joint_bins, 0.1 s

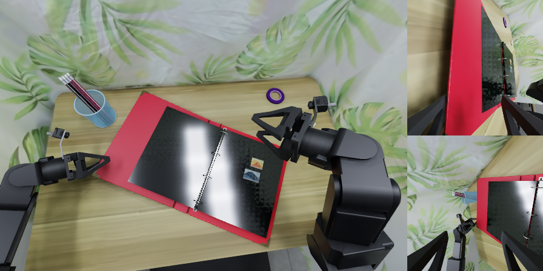R joints -23 11 11 -124 -67 -68 69, 432 -97 250, 56 71 -43, -20 -39 -90, 68. L joints 20 -47 -27 65 106 -29 -66, 436 314 71, 27 -84 -47, -26 -53 81, 68. Camera 285 61 620, 35 -8 -93, -10 -99 5

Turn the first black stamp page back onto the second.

128 128 128 128 128 128 128 175 128 124 129 140 131 138 128 172
